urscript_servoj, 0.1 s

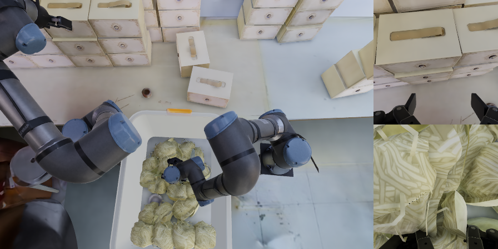R joints 28 -138 -116 -16 90 120, -131 50 -190, 0 0 -100, -4 -100 0, 49. L joints -45 -53 -111 -85 70 42, 375 529 411, 47 -1 -88, -2 -100 0, 87. Camera -200 -15 1087, 31 2 -95, 9 -100 1
servoj([0.4909, -2.4057, -2.0224, -0.2837, 1.5718, 2.0979]) # right
rq_move(113) # right
servoj([-0.7903, -0.9272, -1.9441, -1.4902, 1.2240, 0.7381]) # left
rq_move(1) # left

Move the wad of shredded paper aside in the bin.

servoj([0.4921, -2.4060, -2.0222, -0.2843, 1.5718, 2.0992]) # right
rq_move(51) # right
